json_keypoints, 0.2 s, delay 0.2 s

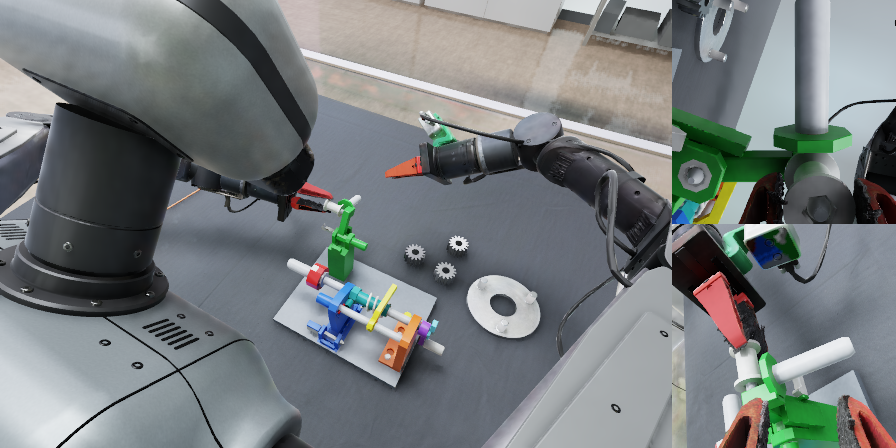R 512 -30 223, -19 85 -50, 70 -24 -67, 22. L 438 78 163, 24 -97 -10, 33 -1 94, 23. Camera 4 -197 696, 57 33 -76, 50 -87 0
{"right": {"points": [534.6, -131.9, 282.9, 497.4, -25.4, 237.0, 526.8, -35.5, 208.8]}, "left": {"points": [409.1, 194.2, 174.9, 444.9, 78.0, 183.3, 430.5, 78.6, 142.8]}}

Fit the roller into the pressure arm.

{"right": {"points": [534.7, -132.1, 282.8, 497.7, -25.7, 236.7, 526.7, -35.6, 208.9]}, "left": {"points": [405.1, 174.9, 178.0, 432.8, 57.7, 178.1, 425.8, 57.8, 159.4]}}
